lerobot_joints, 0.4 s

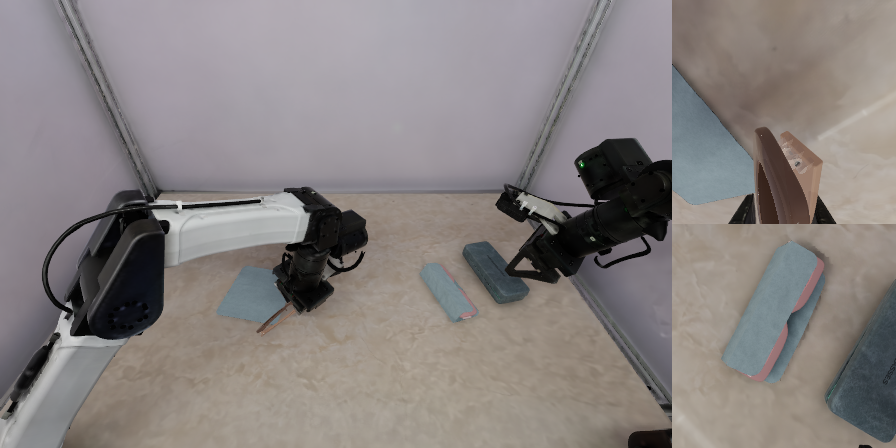R joints 5 75 63 -53 -19 -36, 296 -316 172, 35 37 -86, 71 -70 -1, 59. L joints -52 136 116 -78 -13 -9, 296 83 49, 10 24 -97, -68 -69 -24, 28. Camera -87 3 579, 76 0 -64, 0 -100 0
{"right_j1.pos": 5.3, "right_j2.pos": 75.3, "right_j3.pos": 62.7, "right_j4.pos": -53.0, "right_j5.pos": -19.3, "right_j6.pos": -36.1, "right_grip.pos": 63, "left_j1.pos": -51.9, "left_j2.pos": 135.6, "left_j3.pos": 116.4, "left_j4.pos": -77.8, "left_j5.pos": -12.9, "left_j6.pos": -9.0, "left_grip.pos": 29}

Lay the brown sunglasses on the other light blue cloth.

{"right_j1.pos": 5.3, "right_j2.pos": 75.3, "right_j3.pos": 62.7, "right_j4.pos": -53.0, "right_j5.pos": -19.3, "right_j6.pos": -36.1, "right_grip.pos": 63, "left_j1.pos": -41.2, "left_j2.pos": 138.1, "left_j3.pos": 119.4, "left_j4.pos": -85.3, "left_j5.pos": -29.6, "left_j6.pos": -24.6, "left_grip.pos": 24}
